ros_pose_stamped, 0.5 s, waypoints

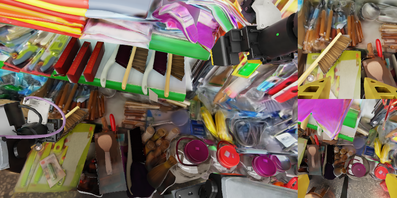R 270 -275 311, 48 1 -88, -2 -100 -3, 93. L 331 228 -6, 64 -18 -75, -25 -97 2, 38. Camera 49 16 537, 51 -23 -83, -22 -97 13
right_pose: {position: {x: 0.2703, y: -0.2746, z: 0.3115}, orientation: {x: -0.969, y: 0.013, z: -0.248, w: 0.010}}
right_gripper: {position: 0.0929}
left_pose: {position: {x: 0.3312, y: 0.2278, z: -0.0062}, orientation: {x: 0.928, y: -0.112, z: 0.350, w: 0.055}}
left_gripper: {position: 0.0376}

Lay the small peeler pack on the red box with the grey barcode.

right_pose: {position: {x: 0.2702, y: -0.2745, z: 0.3115}, orientation: {x: -0.969, y: 0.013, z: -0.248, w: 0.010}}
right_gripper: {position: 0.0930}
left_pose: {position: {x: 0.2171, y: 0.2843, z: -0.1470}, orientation: {x: 0.969, y: 0.084, z: 0.234, w: -0.004}}
left_gripper: {position: 0.0385}
